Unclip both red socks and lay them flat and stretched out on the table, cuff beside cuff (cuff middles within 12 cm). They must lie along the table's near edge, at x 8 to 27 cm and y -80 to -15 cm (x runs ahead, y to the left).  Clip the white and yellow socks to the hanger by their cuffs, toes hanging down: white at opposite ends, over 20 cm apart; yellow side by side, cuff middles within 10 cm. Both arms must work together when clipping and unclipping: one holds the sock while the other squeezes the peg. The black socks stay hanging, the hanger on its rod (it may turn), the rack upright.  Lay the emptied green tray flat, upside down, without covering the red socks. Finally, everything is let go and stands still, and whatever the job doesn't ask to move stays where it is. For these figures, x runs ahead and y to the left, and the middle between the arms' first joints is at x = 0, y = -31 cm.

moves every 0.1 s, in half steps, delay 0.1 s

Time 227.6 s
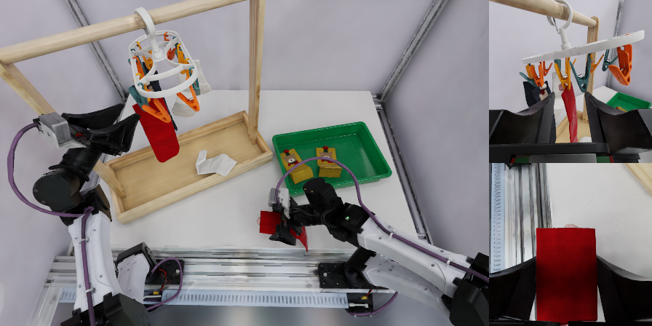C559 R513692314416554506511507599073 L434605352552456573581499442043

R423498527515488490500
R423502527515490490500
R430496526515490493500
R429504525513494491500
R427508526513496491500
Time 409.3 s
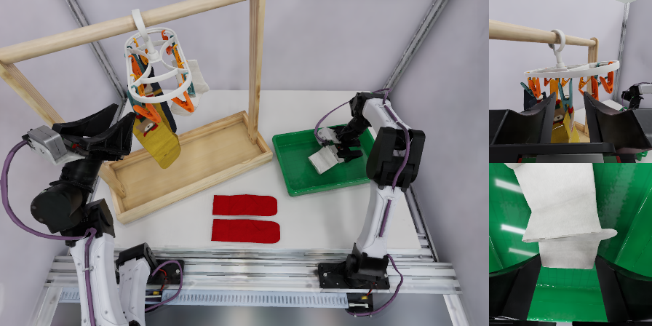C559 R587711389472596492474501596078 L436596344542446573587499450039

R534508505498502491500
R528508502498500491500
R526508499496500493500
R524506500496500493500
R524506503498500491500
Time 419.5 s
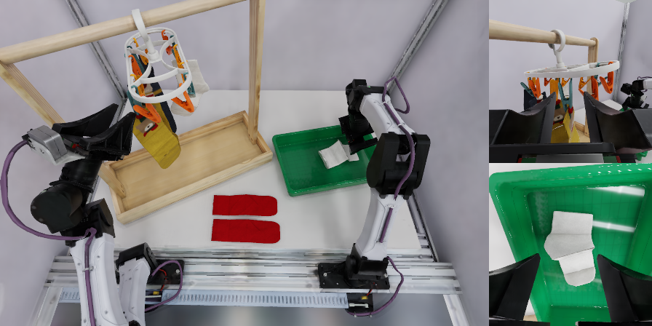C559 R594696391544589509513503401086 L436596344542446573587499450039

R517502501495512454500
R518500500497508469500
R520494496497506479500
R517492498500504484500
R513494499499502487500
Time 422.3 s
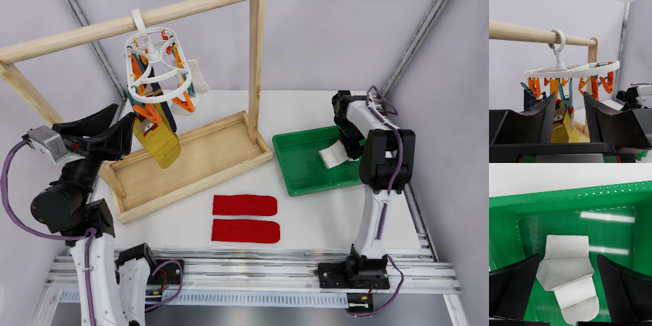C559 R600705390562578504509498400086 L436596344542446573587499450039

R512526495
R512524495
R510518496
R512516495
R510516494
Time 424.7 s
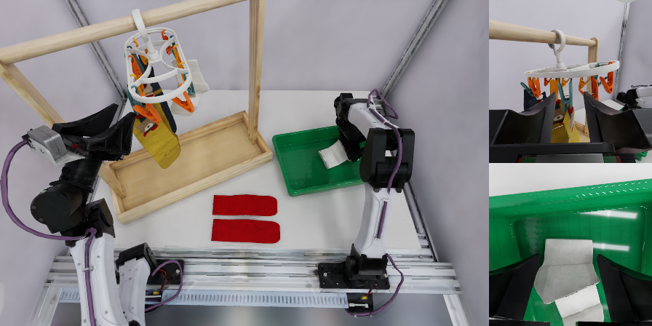C559 R602710391559581503509497400086 L436596344542446573587499450039

R501502502
R502506506
R502510506
R502514506
R504516505
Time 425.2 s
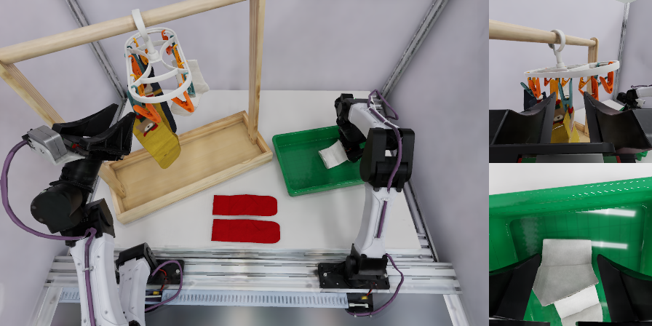C559 R601711390558582501508496400086 L436596344542446573587499450039

R503514503
R503512503
R504510502
R503510500
R503510500
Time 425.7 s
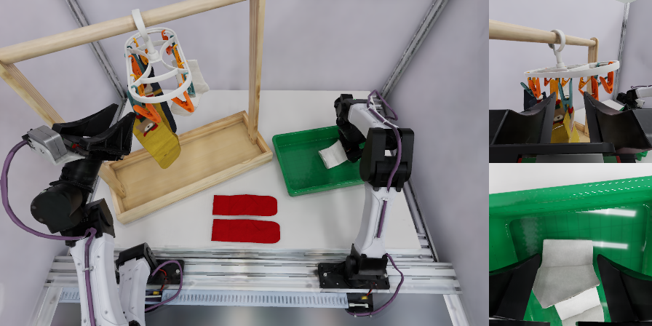C559 R601711391558582502508496400086 L436596344542446573587499450039

R503510500
R503506500
R503506500
R502506499
R502504499
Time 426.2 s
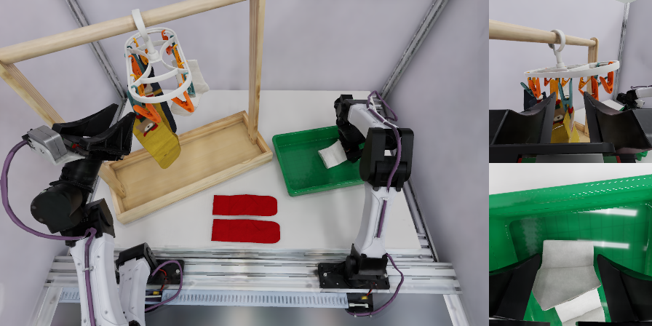C559 R602712391558582502507497400086 L436596344542446573587499450039

R500504497
R500504497
R500504497
R500504497
R500504497
R500504497
R500504497
hold
R500506497503500500500
R500508497508500501500
R500508497508500501500
R500506497
R502504499
R500504497
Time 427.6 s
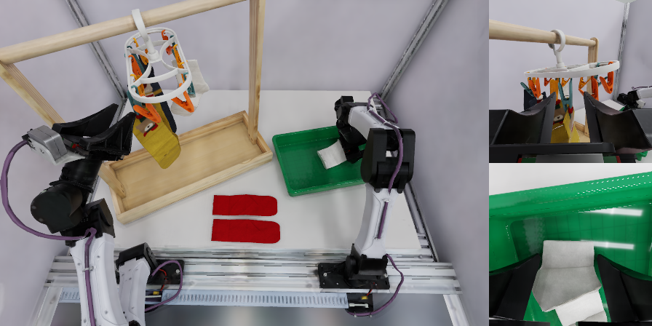C559 R602712391558581504507501400086 L436596344542446573587499450039

R500504497
R500504497
R500504497
R500504497
R500504497
R500504497
R500502497504500502500
R500502497507500502500
R500502497507500502500
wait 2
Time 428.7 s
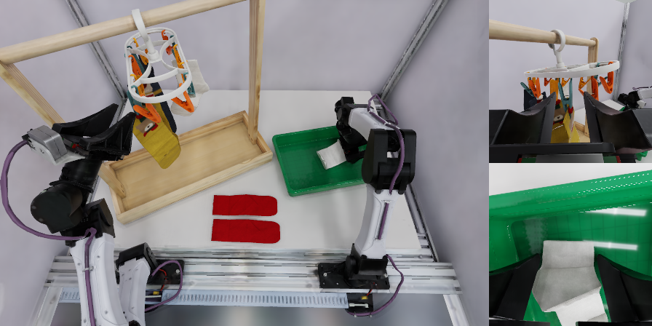C559 R602713391558581507507504400086 L436596344542446573587499450039

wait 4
R500498497
R500496497
R500496497500500503495
R500496497500500503495
R500498497500500503495
R499498496500498503490
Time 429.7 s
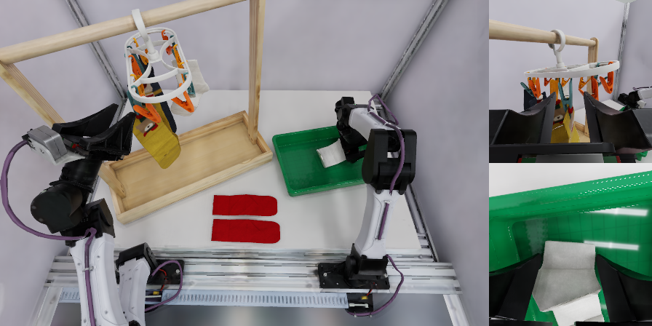C559 R602713391558581507506504400082 L436596344542446573587499450039

R499498496500498503490
R499498496498498501490
R499498496500498503495
R498498494500498503490
R496498495500498503490
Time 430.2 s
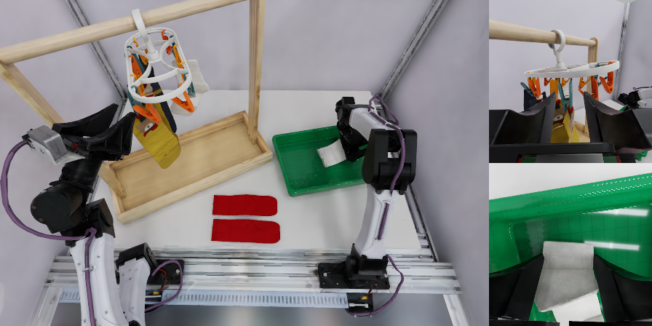C559 R602713392558581507506505400074 L436596344542446573587499450039

R496498495500498503495
R496498495498498504493
R495498497498498504495
R495498497498498504495
R493500495
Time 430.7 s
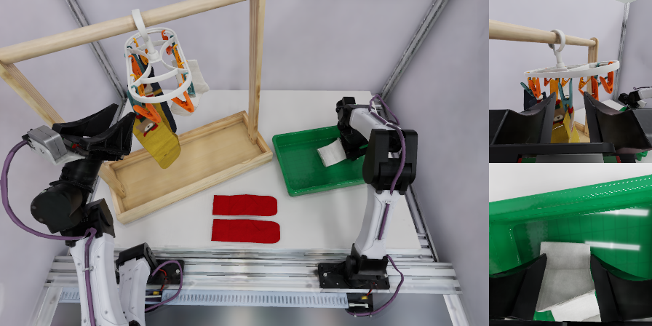C559 R603712391558581507505505400065 L436596344542446573587499450039

R493500495
R493500495
R493500495
R493500495
R493498495
R493500495
R493500495
R493498495
R493498495
R493498495
R493492495
R493484495
R493484495497498503523
R493484498500498503523
R494484500500498503517
R494482502
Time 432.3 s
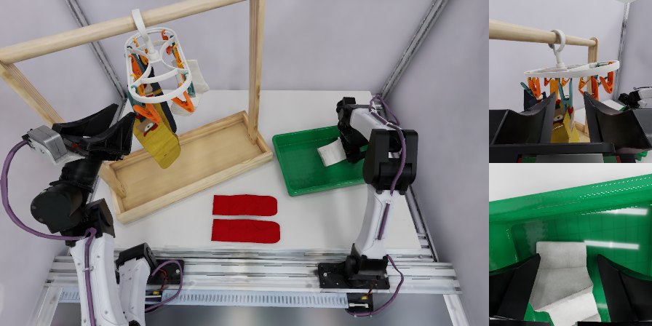C559 R603713391558581506505504400085 L436596344542446573587499450039

R494482502
R494482502
R497484508498498501500
R498484513494500500500
R502486517492500499500
R507488523492502497500
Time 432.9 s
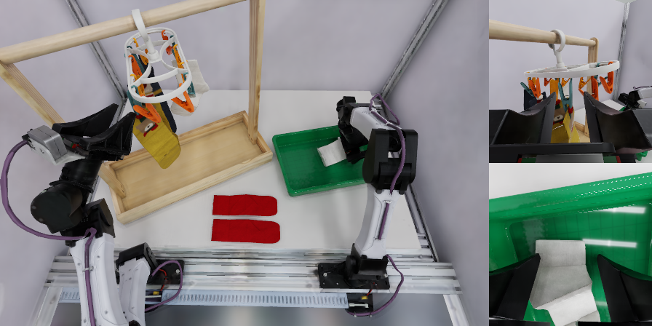C559 R602712392556582504505501400086 L436596344542446573587499450039

R506490513495502497500
R507488508
R507490502
R505490503
R505490503
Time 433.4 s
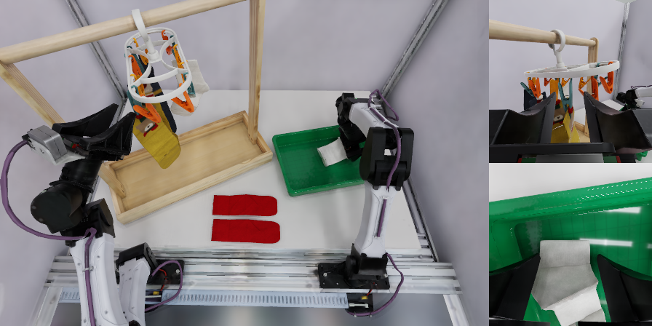C559 R602712393556583502505499400086 L436596344542446573587499450039

R505490503
R505490506
R507492508
R505492509
R505494506
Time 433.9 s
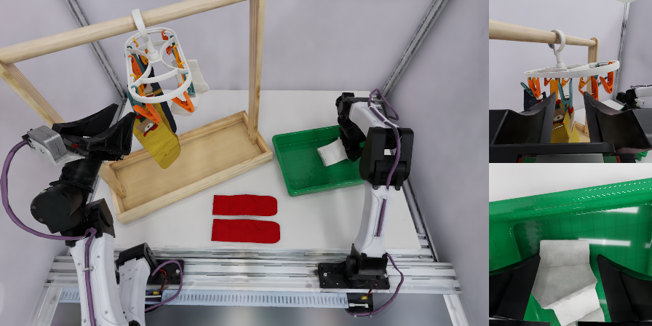C559 R602712393556583501505497400086 L436596344542446573587499450039

R505496506
R505496506
R504496505
R504496505
R504498502
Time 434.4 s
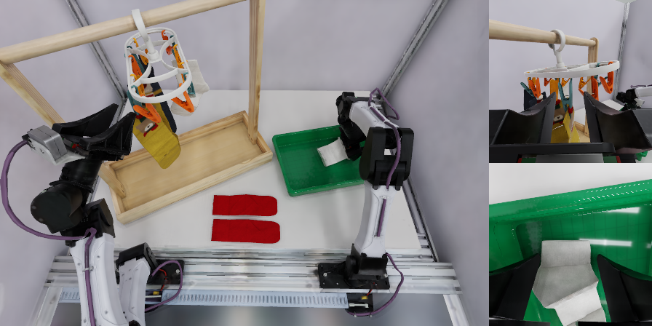C559 R602711393557582501505498400086 L436596344542446573587499450039

hold
hold
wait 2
R500502506
R499504511
R499504511
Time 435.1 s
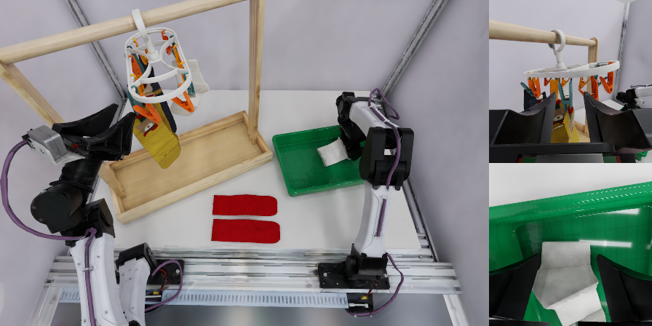C559 R603711393557582501505498400086 L436596344542446573587499450039

R500504506
R499504498
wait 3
R499504498
R500508497
R499510496
R499514496
R500516494
R499520493
R499520493
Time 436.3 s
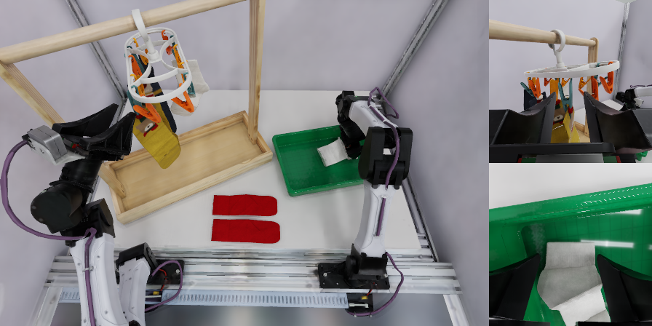C559 R603711395558582502505500400086 L436596344542446573587499450039

R499518493
R499518490
R499516490
R499516490
R499516490
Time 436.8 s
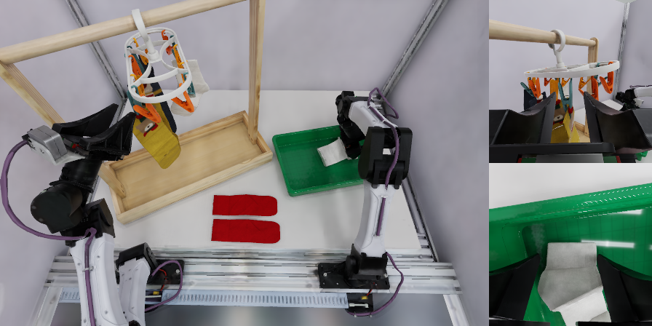C559 R603712395558582503505500400086 L436596344542446573587499450039

R499514490
R499508493
R500504497
R499504496
R499504496
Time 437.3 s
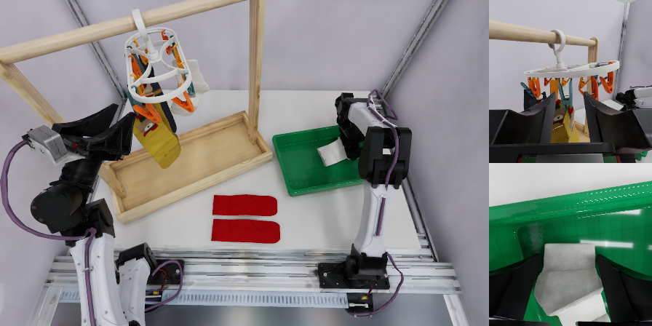C559 R603713395558582502505499400086 L436596344542446573587499450039

R499506496
R499506496501500502500
R499506496
R498506494
R496506495
R496506495
R496506495
R498506494
R496506495
R498506494
R496506495
R496506495
R498506494494500502500
R496506493494500502500
R496506493494500502500
R497506497
R497506497
R497506497
R497506497
R497506497
R497506497
R497506497
R497506497
R497506497
R497506497491500502500
R496508495486500502500
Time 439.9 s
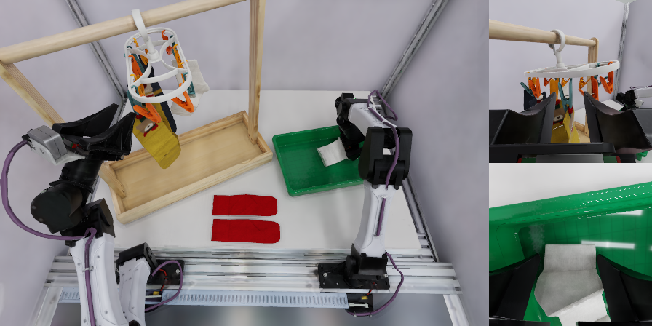C559 R603713395558581503505500400086 L436596344542446573587499450039

R496508495486500502500
R496508493489500502500
R495510488491500502500
R495510488494500502500
R495510488494500502500
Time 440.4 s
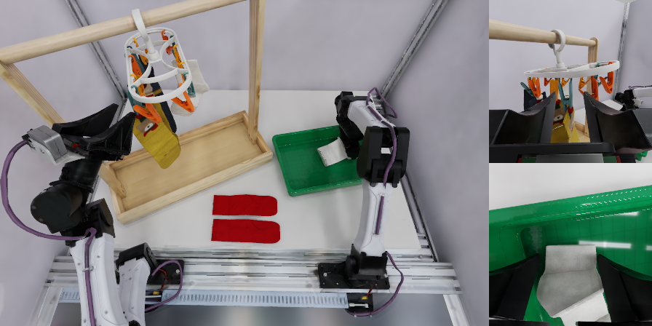C559 R603713396559581500504497400086 L436596344542446573587499450039

R495510488493500504500
R495510488494500502500
R494510490494500502500
R495510488494500502500
R496510490494500502500
R495510488497500503500
R494508487500500503500
R494508487
R494510487
R495508488
R494508487
R494508487
R494508487
R495508488
R495508488
R495508488
R495508488
R494508487
R495506488
R495506488498498504495
R495506488498498504495
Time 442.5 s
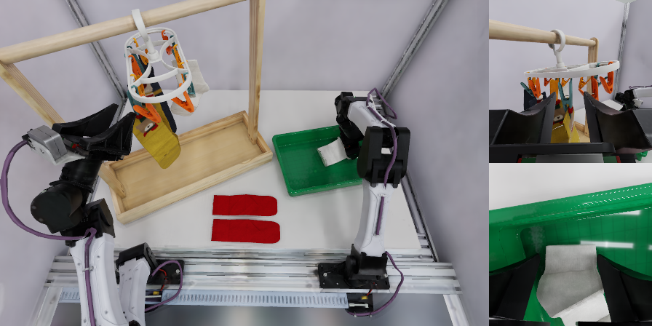C559 R603713396559581501503499400085 L436596344542446573587499450039

R494506487497498503490
R494506484495498504490
R494506484495498504490
R494506484495498504490
R494506484495498504495
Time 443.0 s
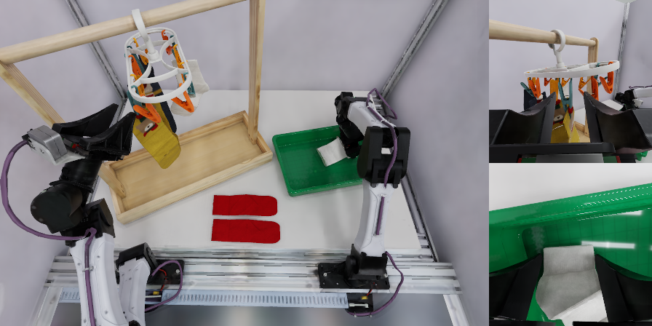C559 R603713396559581502503500400079 L436596344542446573587499450039

R494506484495498504495
R494506484495498504495
R494506484495498504505
R494506484495498504500
R494506484495498504500
R494506484495498504500
R494506484495498504500
R494506484495498504500
R494506484495498504500
R493490485 L502500496497498500500
R493476485496498501500 L505500490
R493460485 L507498486496496501500
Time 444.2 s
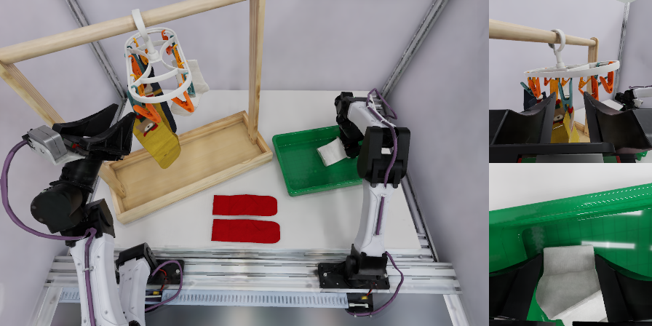C559 R603713396559581502503500400079 L436597344541447574587498450039

R491446487497496500500 L507496483497494503500
R490430488497496497500 L505494488497492503500
R490416498503494495500 L505490490497490503500
R490402506509492492500 L506486492497490503505
R486392515514490488500 L508488493495488504505
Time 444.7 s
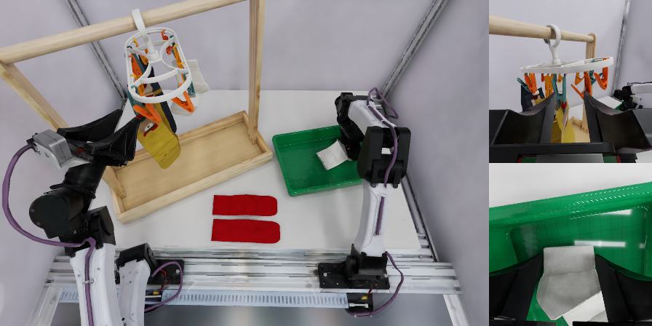C559 R603711391559581495503492400079 L439597342542450576587498450040

R482380516517486483500 L506488495495486504500
R478366517521484479500 L505490496495484504500
R478358514523482475500 L502492499495482504500
R478354511525480473500 L497494500495480504500
R481360506523480472500 L494494500495480504500
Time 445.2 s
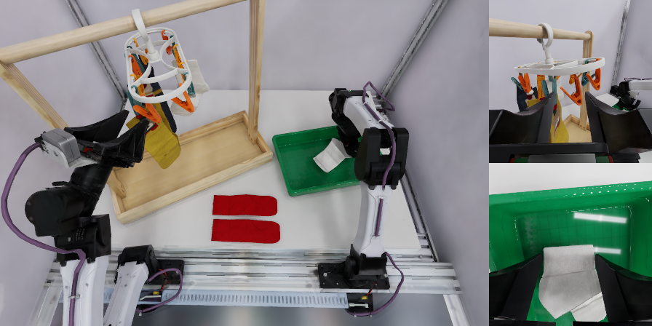C559 R599702391564577500509492401079 L443597341542453578587498452043

R482366500520478472500 L493492498495480504500
R482372494518478471500 L495488497498480504500
R481376493515476471500 L496486495498482504500
R481374493518474471500 L489486496501482504500
R482374492519472473500 L480484499503482503500
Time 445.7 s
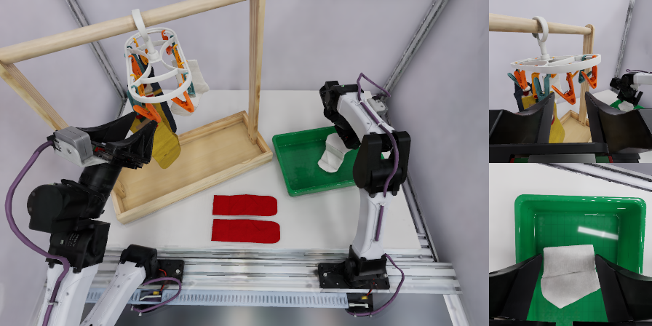C559 R594688391573567511521494402079 L447598340540458581589498455043

R482370492522470473500 L477484498504486502500
R480366499525470473500 L485482495506490500500
R479364503527468474500 L489478491506494500500
R476364505529466475500 L492476491508496501500
R479366503527464476500 L494478490507498499500
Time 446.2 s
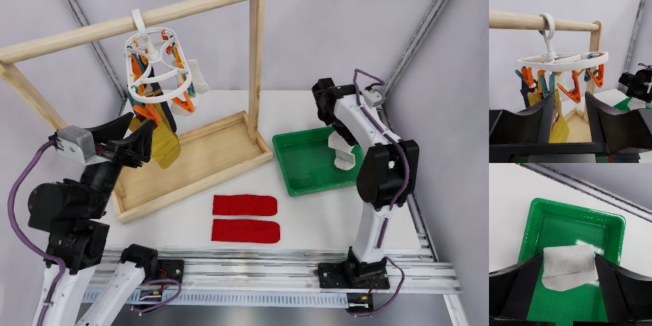C559 R590675388578558526538491408079 L445598341536459584592498460043

R480362504528462478500 L496484493
R482364507531462481500 L500490494
R484370509531464484500 L500490494
R485380510531470487500 L502492496
R488402510528478489500 L502494496
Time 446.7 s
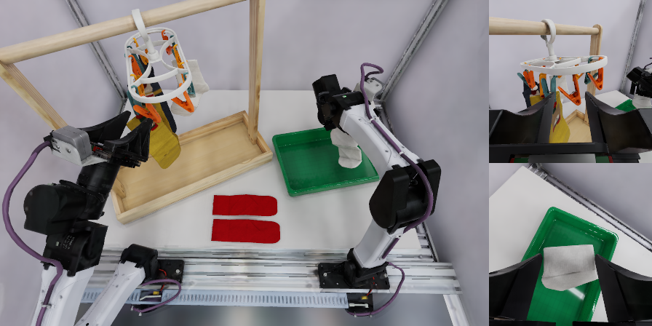C559 R587660386574549546556491418079 L444597340535458584592499461043

R488412510526482490500 L500494497
R490420506525484492500 L502496499
R488418505524486495500
R489414502527486498500
R489414502528486499500
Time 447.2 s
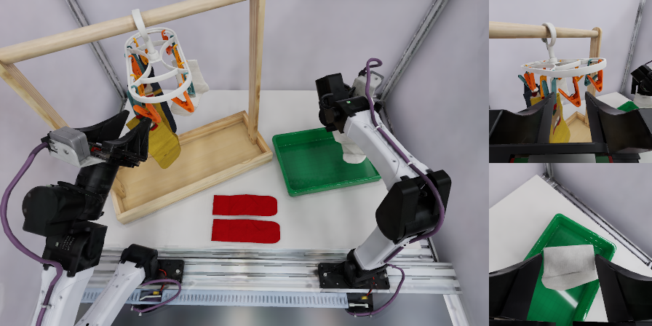C559 R586655387572544554564489424079 L444596340535456583592499461043

R487418501528486499500
R486420502527486500500
R484424503525486502500
R485432505524490503500
R487440503525492505500
